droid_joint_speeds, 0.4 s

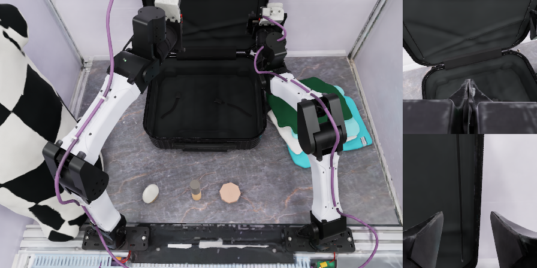R joints 17 129 100 48 17 -7, 648 -157 311, 95 -1 30, -1 -100 1, 61. L joints -27 99 107 -23 -12 -3, 475 97 400, 94 -26 -23, -27 -96 1, 0. Camera -171 5 969, 49 4 -87, 1 -100 -4

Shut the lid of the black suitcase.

[0.00, 0.00, 0.00, 0.00, 0.00, 0.00, 0.30, 0.00, 0.00, -0.01, 0.01, 0.00, 0.00, 1.00]
